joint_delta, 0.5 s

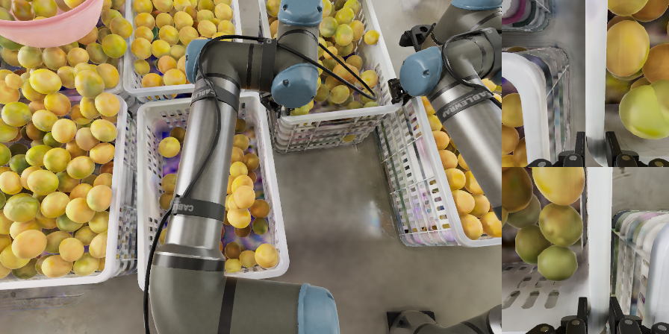R joints -73 -116 -65 -96 92 10, 656 -242 270, -11 -1 -99, 11 -99 0, 21. L joints -97 -115 -67 -95 89 -14, 619 91 280, -9 -2 -100, 11 -99 1, 21. Camera 256 190 958, 29 -1 -96, -2 -100 1

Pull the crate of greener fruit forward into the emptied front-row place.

R502526467508500502500 L494529463504499495499
